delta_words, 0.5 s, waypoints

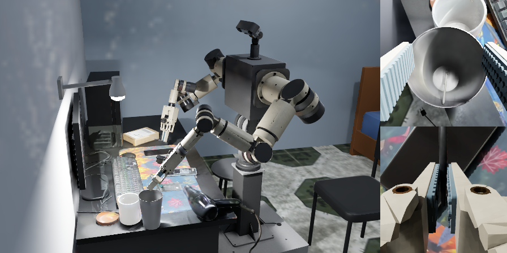R -141 798 1986, -21 91 -35, -76 8 65, 6. L -139 689 1271, -61 79 11, 18 0 98, 52. Camera 871, 0 34 94, 100 0 0

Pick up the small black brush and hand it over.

R right 23 up 98 near 146 tipnear 22 ccw 22 tipleft 21 close 6 L right 0 open 1
